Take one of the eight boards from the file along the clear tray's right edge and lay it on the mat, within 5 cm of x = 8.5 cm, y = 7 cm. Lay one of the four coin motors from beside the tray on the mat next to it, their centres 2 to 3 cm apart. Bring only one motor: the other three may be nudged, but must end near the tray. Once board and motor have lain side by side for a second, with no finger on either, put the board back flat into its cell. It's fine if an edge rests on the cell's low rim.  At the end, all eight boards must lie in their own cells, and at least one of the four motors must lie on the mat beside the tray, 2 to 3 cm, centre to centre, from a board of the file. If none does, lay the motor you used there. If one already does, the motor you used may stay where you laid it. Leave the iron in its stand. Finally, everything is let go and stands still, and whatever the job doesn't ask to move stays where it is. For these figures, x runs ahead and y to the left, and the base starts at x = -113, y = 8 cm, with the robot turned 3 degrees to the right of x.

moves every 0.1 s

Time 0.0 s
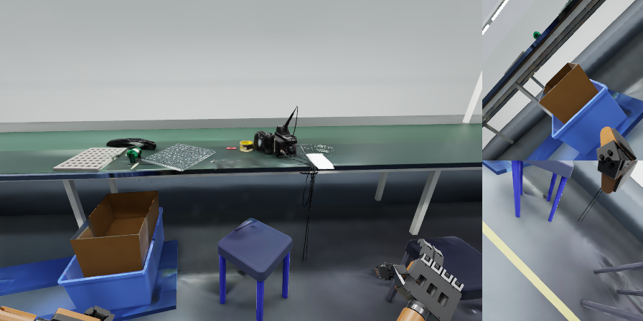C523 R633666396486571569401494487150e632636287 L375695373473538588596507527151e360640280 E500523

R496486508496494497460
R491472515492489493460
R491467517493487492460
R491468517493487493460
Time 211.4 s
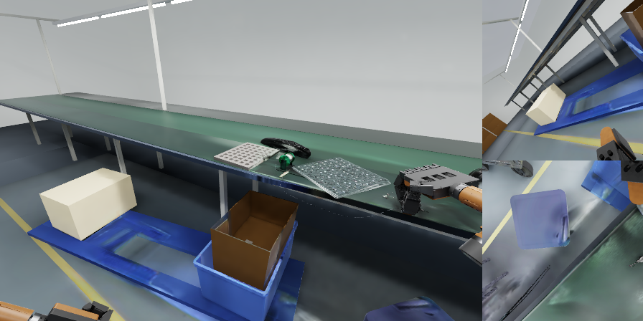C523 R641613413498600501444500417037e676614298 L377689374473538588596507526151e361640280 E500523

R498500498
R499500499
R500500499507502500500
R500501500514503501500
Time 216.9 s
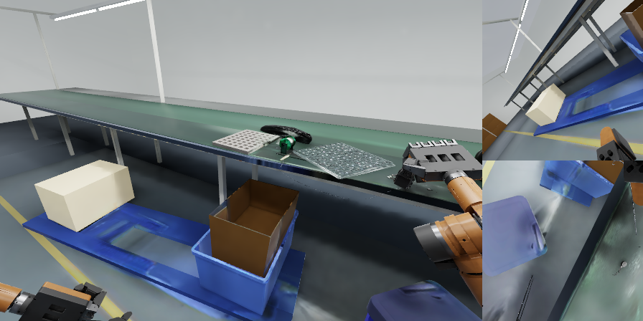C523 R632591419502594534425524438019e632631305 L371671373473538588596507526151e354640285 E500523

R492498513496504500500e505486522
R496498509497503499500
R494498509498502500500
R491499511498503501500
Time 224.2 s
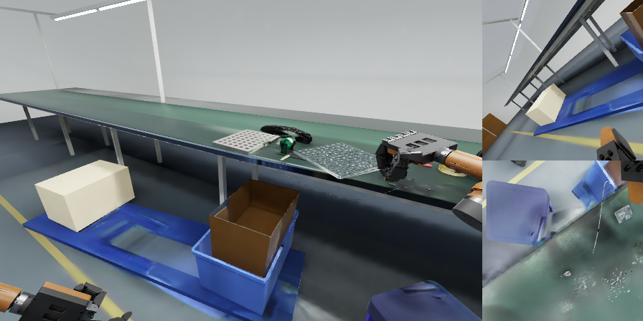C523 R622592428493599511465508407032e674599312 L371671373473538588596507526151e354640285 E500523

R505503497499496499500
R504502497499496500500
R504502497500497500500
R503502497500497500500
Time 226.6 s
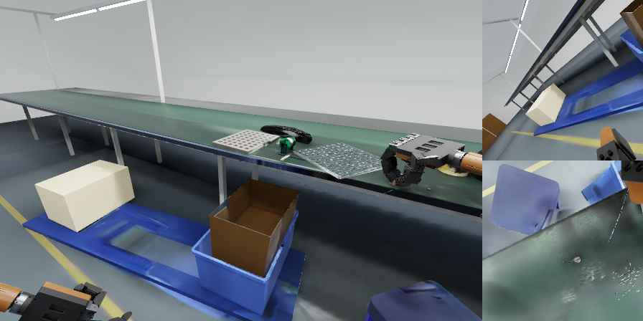C523 R626594424492599508480506402032e686584304 L371671373473538588596507526151e354640285 E500523

hold
hold
hold
R499503500
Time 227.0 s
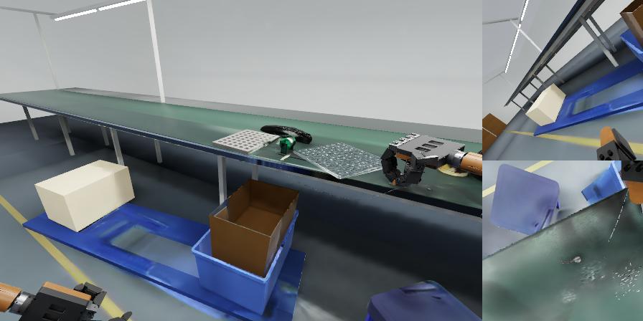C523 R626594424492599508480506402032e686584304 L371671373473538588596507526151e354640285 E500523

R498505500
R499505500
R500504500
R500504500499500500492
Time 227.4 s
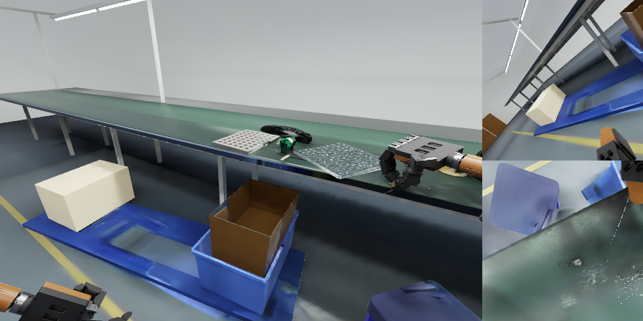C523 R626596424492599508480506402028e686585304 L371671373473538588596507526151e354640285 E500523

R500503501500500500492
R501502501
hold
R494501502499504500500
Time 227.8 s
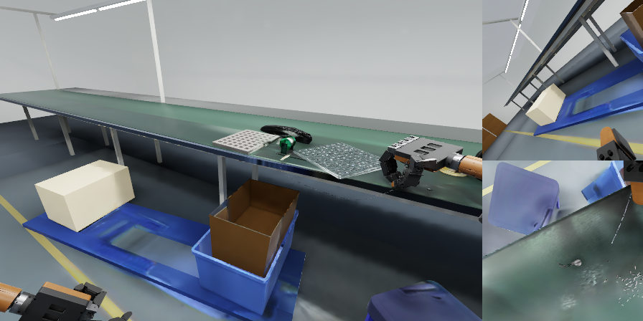C523 R626596425493599508478506403023e685587305 L371671373473538588596507526151e354640285 E500523

R488501504499509500500
R490500502500506500500
R489499502501505501500
R488500504500509500500
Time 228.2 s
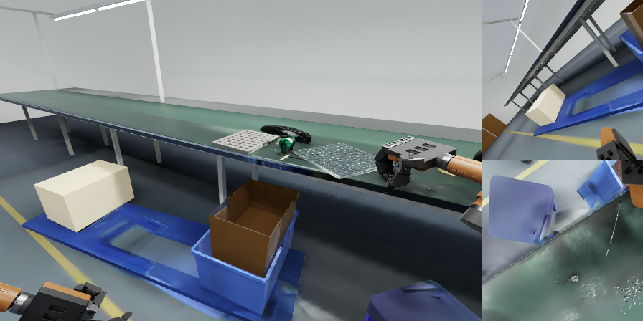C523 R622597426494599508467506406023e678595309 L371671373473538588596507526151e354640285 E500523

R485501504500509500500
R486500504501508501500
R487500503500508501500
R488500503500507500500
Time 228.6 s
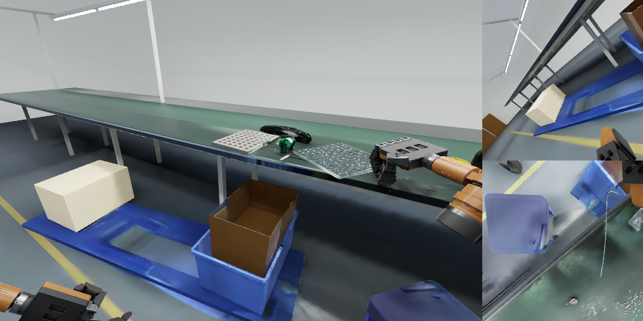C523 R617597428495599509454506411023e668602315 L371671373473538588596507526151e354640285 E500523

R489500503500506500500
R492500502500504500500
R493500502500504500500
R494501502500505500500
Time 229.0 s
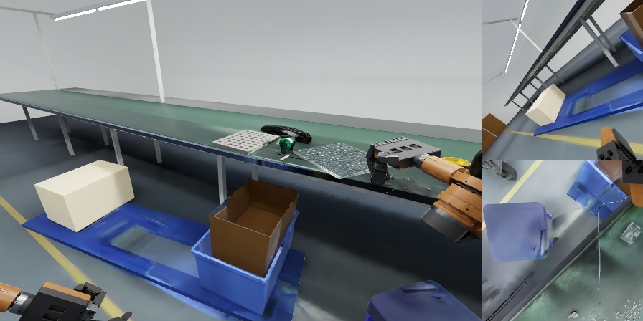C523 R614597429496599509447506415023e662603319 L371671373473538588596507526151e354640285 E500523

R493500502500504500500
R494500501500504500500
R494500501500503500500
R494500502500503500500
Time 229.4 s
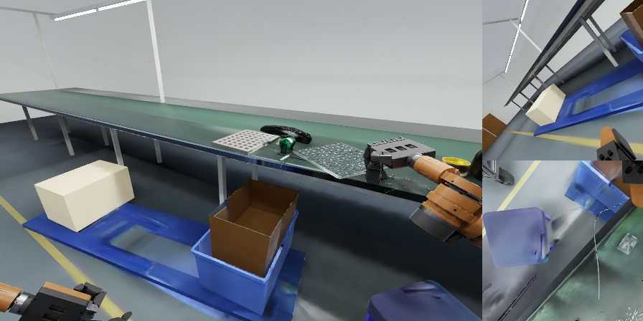C523 R611596430496599510443506418023e658604322 L371671373473538588596507526151e354640285 E500523

R495500502
R496501501500502500500
hold
R498500500500501500500
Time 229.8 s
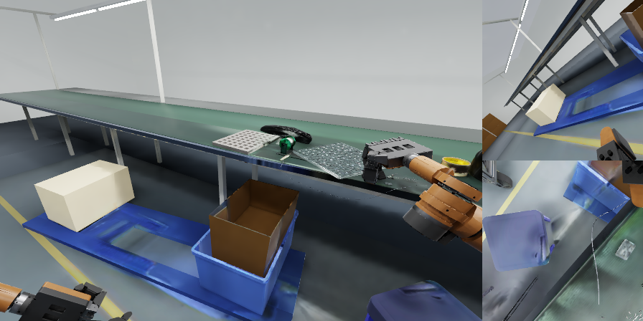C523 R610597430497599510440506420023e655604323 L371671373473538588596507526151e354640285 E500523

R497500501500502500500
R497500501500502500500
R497500501500502500500
R497500501
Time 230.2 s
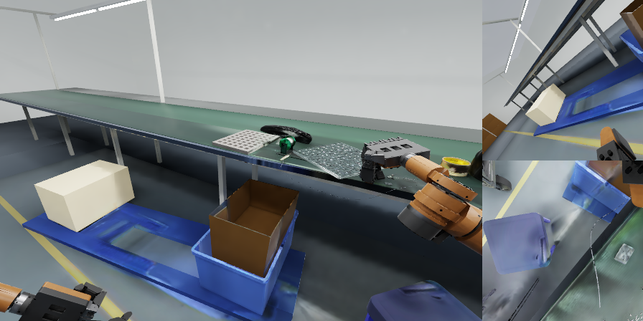C523 R609596430497599510438506422023e653604325 L371671373473538588596507526151e354640285 E500523

R497501500500501500500
R498501501500502501500
R498500501500502501500
R497500500501502500500
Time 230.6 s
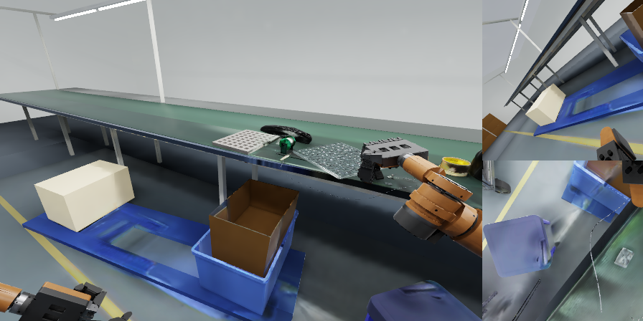C523 R608596431497599510436506424023e651605326 L371671373473538588596507526151e354640285 E500523

R497500501
R498501501500501500500
R498501501500502500500
R498500500
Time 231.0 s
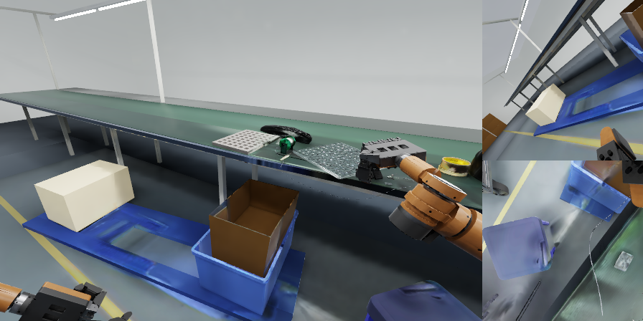C523 R607596431497599511434506425023e649605326 L371671373473538588596507526151e354640285 E500523

R498500500
hold
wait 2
R500498500
R500495500
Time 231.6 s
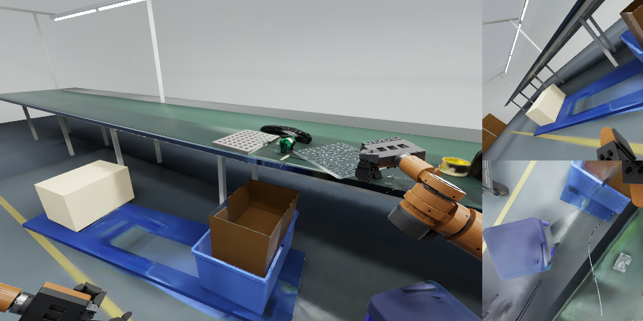C523 R607596431497599511434506425023e649604326 L371671373473538588596507526151e354640285 E500523

R504494499499496500509
R507495498499492499509
R511496496499489499500
R513498496498488500500
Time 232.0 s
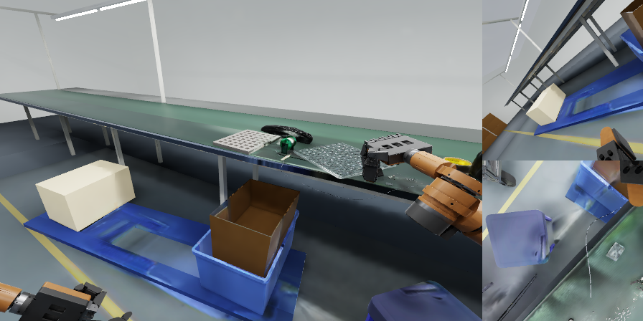C523 R610594430497600508445505416032e657602324 L371671373473538588596507526151e354640285 E500523

R509499498498493500500
R508499498499494500500
R509499497499491500500
R511500497499492499500
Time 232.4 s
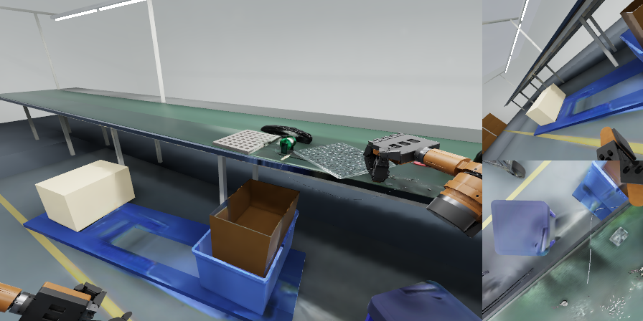C523 R613593429496600505456503410032e665599320 L371671373473538588596507526151e354640285 E500523

R508499498499495499500
R507500498499495500500
R507500498499494500500
R508500498499495500500
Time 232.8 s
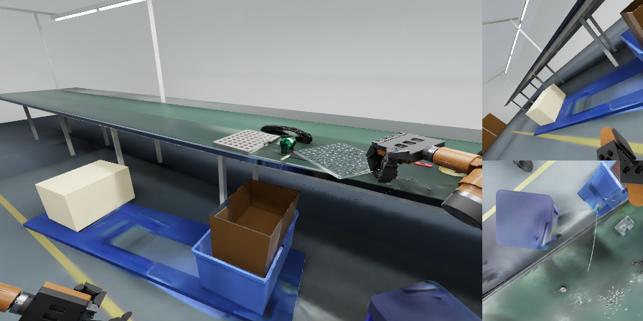C523 R616593427496600503464502407032e671595317 L371671373473538588596507526151e354640285 E500523

R507500498500495500500
R506501498499495499500
R504501499e511486495
R504499500500497500500e512485494
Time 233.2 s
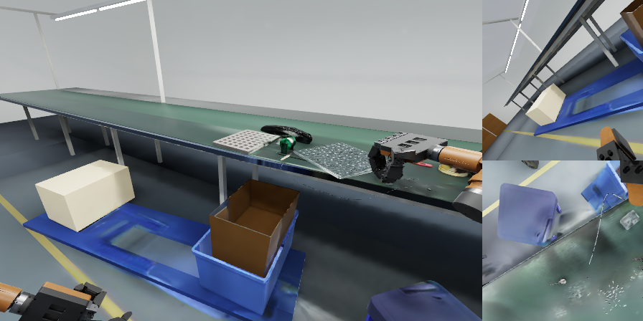C523 R618593427496600502471501404032e676590315 L371671373473538588596507526151e354640285 E500523

R505501499500496499500
R505501499499496500500
R504501499499496500500
R504500499500497500500
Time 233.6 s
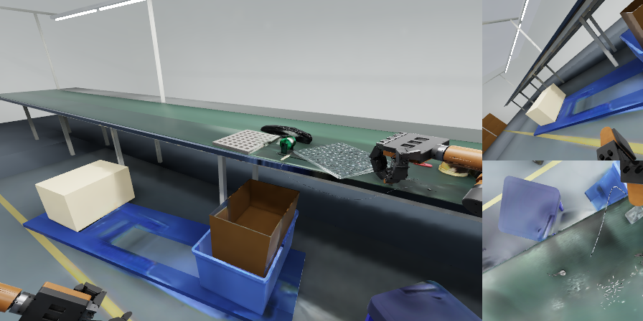C523 R619593426497600501477500403032e680585313 L371671373473538588596507526151e354640285 E500523

R503500499500497500500e510481494
R503501500e510479494
R506501500500498499500
R504500500
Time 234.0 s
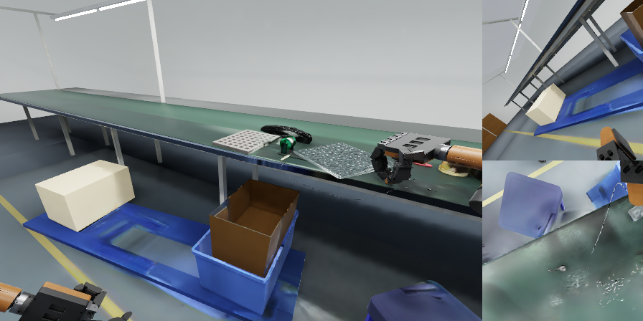C523 R620594426497600501481500402033e683578311 L371671373473538588596507526151e354640285 E500523

R503500500499498499500
R502501499499497499500
R503500499
R503501500500498500500
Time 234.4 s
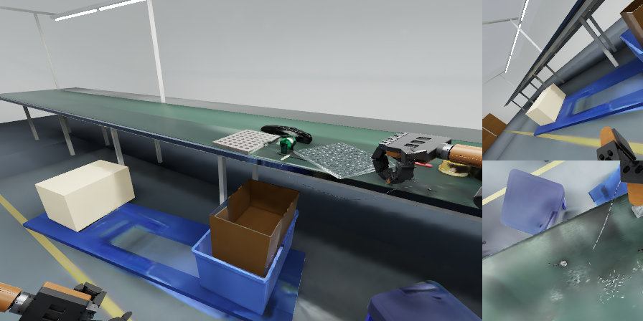C523 R621594426497600500484500401033e684574310 L371671373473538588596507526151e354640285 E500523

R502501500500497500500e504482497
R503500499500498500500e504481496
R505499500500498499500
R502500500
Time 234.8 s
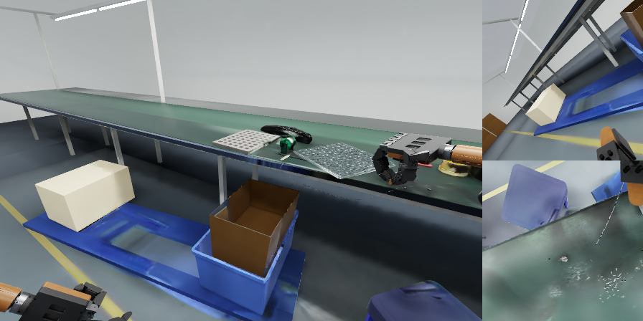C523 R622594425498600499488499401033e685568309 L371671373473538588596507526151e354640285 E500523

hold
hold
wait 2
R500502500
R500503499
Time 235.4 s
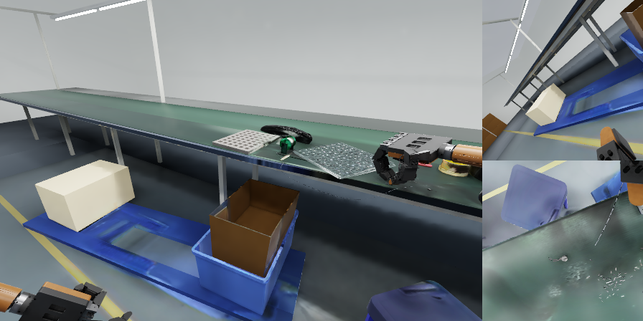C523 R622594425497600499488499401033e685568309 L371671373473538588596507526151e354640285 E500523

R501503499501500501500
R500503500
R500504500
R500503500500499500493
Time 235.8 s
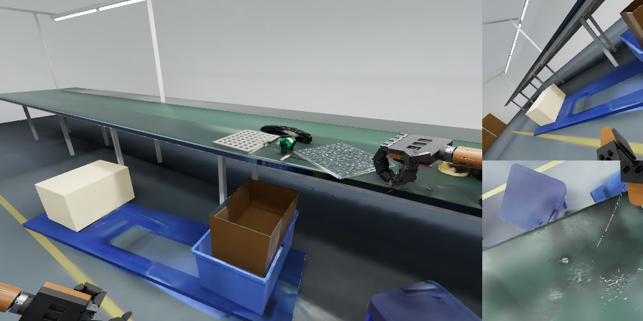C523 R622595425497600500488500401029e686569308 L371671373473538588596507526151e354640285 E500523

R501503500500499500493e501496499
R501502500
R500503500
R500503500
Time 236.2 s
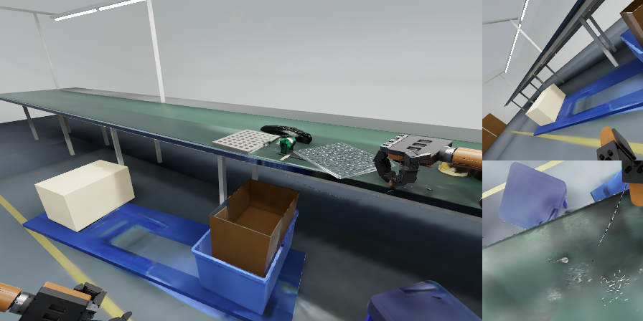C523 R623596425497600500489500401025e686568308 L371671373473538588596507526151e354640285 E500523

R500503501500500500493
R500503501500500500493
R500503500
R500503500
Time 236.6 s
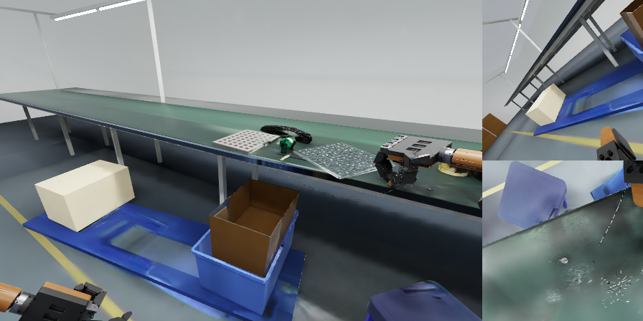C523 R623597425497600500489500401018e686569308 L371671373473538588596507526151e354640285 E500523

hold
hold
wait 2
R500498500
R500496500
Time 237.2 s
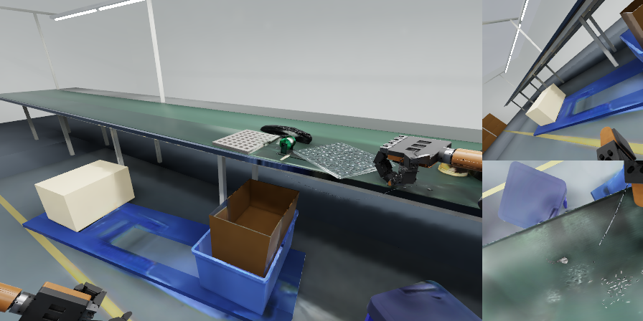C523 R623596425497600500489500401018e686570308 L371671373473538588596507526151e354640285 E500523

R500494498506500503514
R501493496512499506514
R504502495510499506500
R504505497506500504500
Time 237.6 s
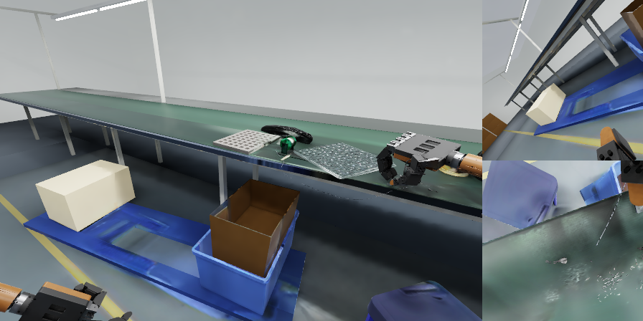C523 R623593424491599514490513401032e686583304 L371671373473538588596507526151e354640285 E500523

R501502498505499503500
R500501497505499503500
R501501498504500502500
hold
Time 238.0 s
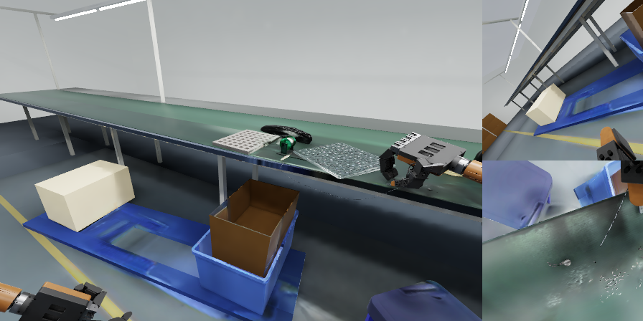C523 R623593424487597521490519402032e685591301 L371671373473538588596507526151e354640285 E500523

hold
hold
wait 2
R500502500
R500502500
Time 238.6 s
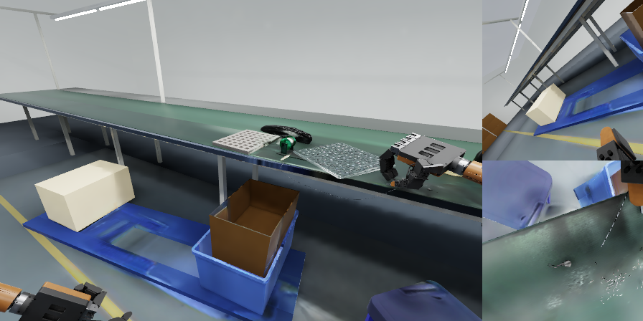C523 R623594424487597521490519402032e685591301 L371671373473538588596507526151e354640285 E500523

hold
R500502500
R500502500
R500502500
R500502500
R500502500
R500502500
R500502500
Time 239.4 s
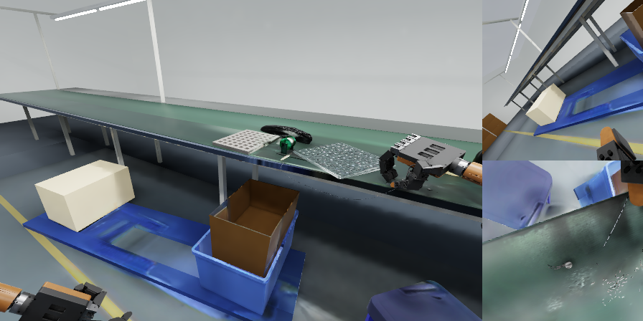C523 R623595424487597521490519402032e685592301 L371671373473538588596507526151e354640285 E500523

R500503500
R500503500
hold
hold
R500502500
R500502500
R500500500
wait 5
R500501500498500499496
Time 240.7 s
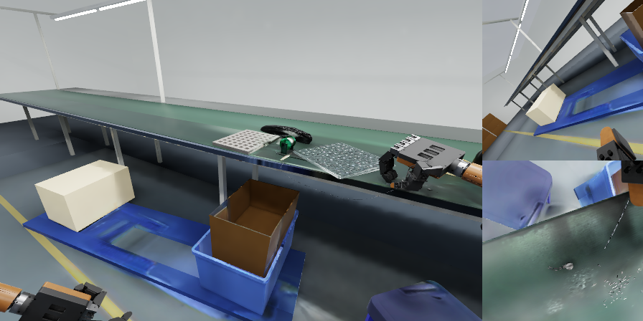C523 R623595424487597520490519402030e685592301 L371671373473538588596507526151e354640285 E500523

R500502501496501498500
R500502502496501497500
R499502501495501498500
R500502501495501498500
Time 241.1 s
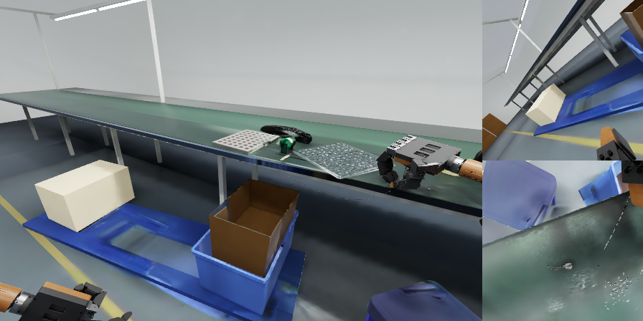C523 R623596424491599514489513401027e686587303 L371671373473538588596507526151e354640285 E500523

R500502501497500498500
R500500500500500500500
R500500500
hold
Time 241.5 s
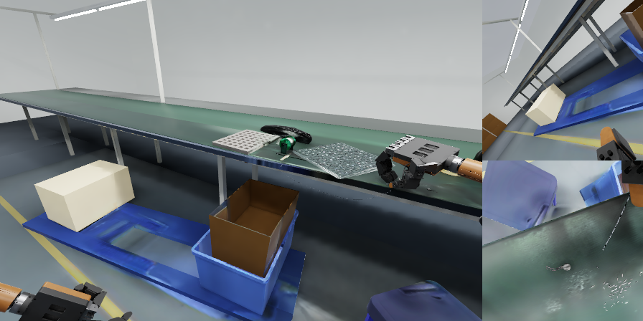C523 R622596424491599514490513401027e686586304 L371671373473538588596507526151e354640285 E500523

hold
hold
hold
hold
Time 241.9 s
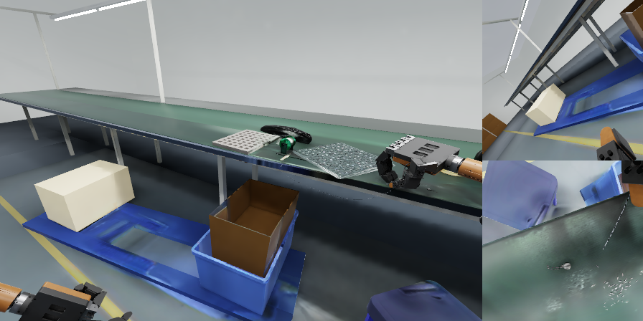C523 R622596424491599513490512401027e686585304 L371671373473538588596507526151e354640285 E500523

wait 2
R500501500
R500502500499500499493
R500502500499500499493
hold
R500502500
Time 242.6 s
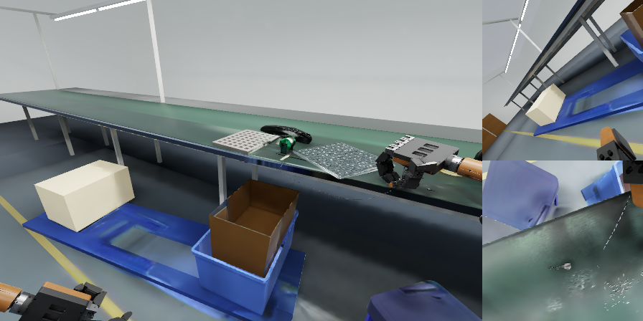C523 R622596424491599512490512401020e686585304 L371671373473538588596507526151e354640285 E500523

hold
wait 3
R500500500
R499500501
R498500501500502500500
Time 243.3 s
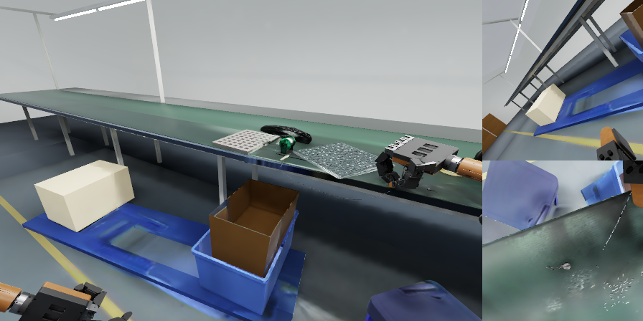C523 R622596424492599512489512401020e685585304 L371671373473538588596507526151e354640285 E500523

R498501501500504500500
R497501501500503501500
R496500501500503501500e496509501
R497500501500503500500
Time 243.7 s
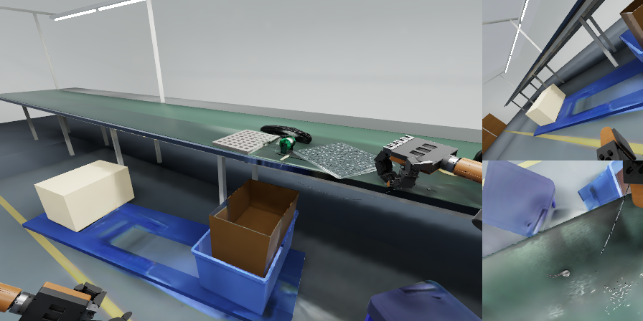C523 R621596425491599513484511402020e683591305 L371671373473538588596507526151e354640285 E500523

R499502502501503499500
R498501501500503500500
R497501501500502500500
R497500501500502500500
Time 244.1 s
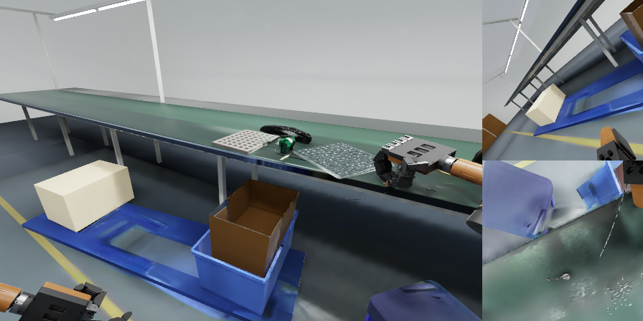C523 R621596426493599513479512403020e680595306 L371671373473538588596507526151e354640285 E500523

R497500501500503500500
R497500501500503500500
R498501500e498502501
R498501500e501499500
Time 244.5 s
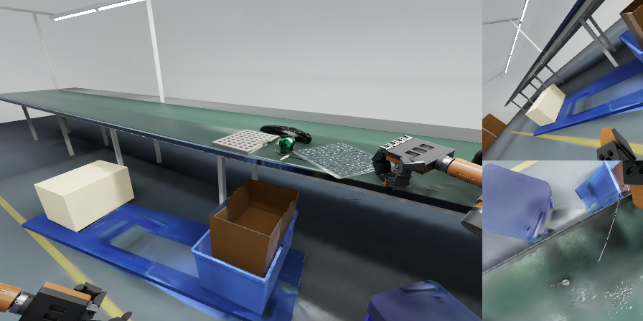C523 R620596426493599513476511404020e678597307 L371671373473538588596507526151e354640285 E500523

hold
hold
hold
R500498500
R500495500
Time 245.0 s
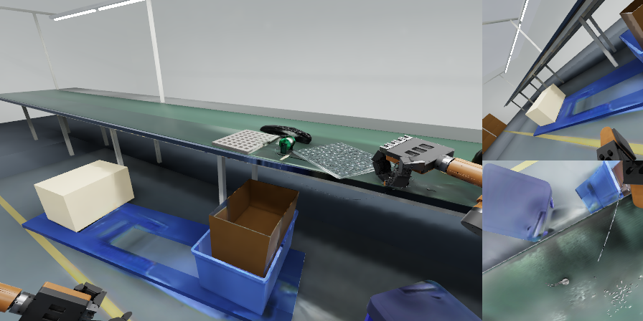C523 R620596426493599513476511404020e678597308 L371671373473538588596507526151e354640285 E500523

R500494499499505500513
R501494498498510501513
R499495496497513501500
R498497496496515501500
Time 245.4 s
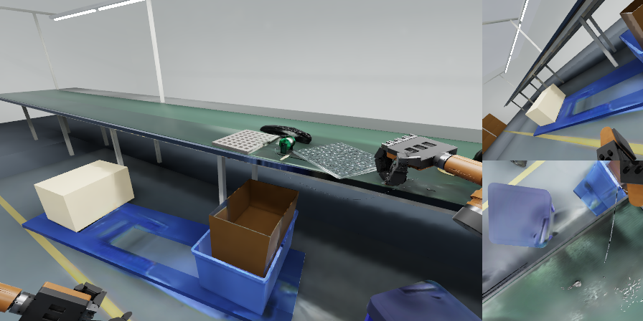C523 R620594425495599510460507409033e673600311 L371671373473538588596507526151e354640285 E500523

R497497496496516501500
R498498495497515501500
R497498497499508500500
R498499498498508500500
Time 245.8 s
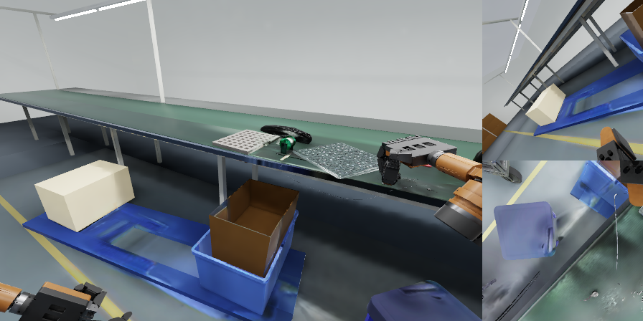C523 R620593423495600506443503418033e665602318 L371671373473538588596507526151e354640285 E500523

R500500497497511501500
R498499497497510501500
R499499497497509500500
R499499497498508500500
